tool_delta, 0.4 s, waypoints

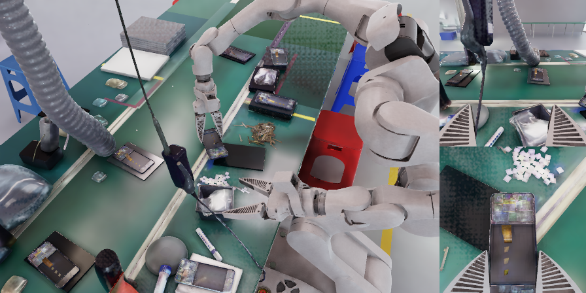R -36 968 1019, 9 96 -26, -95 0 -31, 72. L 43 818 609, -85 38 36, 39 0 92, 119. Camera 1020, 0 71 71, 100 0 0

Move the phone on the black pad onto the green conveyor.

R486508479490501528489
